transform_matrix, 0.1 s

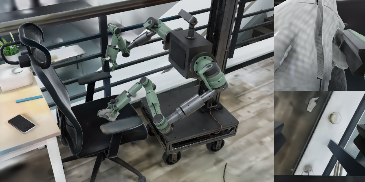R 410 -464 583, 27 -1 -96, 59 -79 17, 75. L 571 96 581, 75 -7 -65, -10 -100 0, 46. Camera 854 1477 1718, -28 -78 -56, -94 34 0
right matrix: 0.760 0.593 0.266 0.410 0.616 -0.787 -0.006 -0.464 0.206 0.169 -0.964 0.583; gripper: 0.075
left matrix: 0.651 -0.096 0.753 0.571 -0.063 -0.995 -0.072 0.096 0.756 -0.001 -0.654 0.581; gripper: 0.046

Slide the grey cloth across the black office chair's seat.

right matrix: 0.760 0.592 0.267 0.409 0.616 -0.788 -0.005 -0.464 0.207 0.168 -0.964 0.583
left matrix: 0.641 -0.148 0.753 0.574 -0.099 -0.989 -0.110 0.101 0.761 -0.004 -0.649 0.600; gripper: 0.040
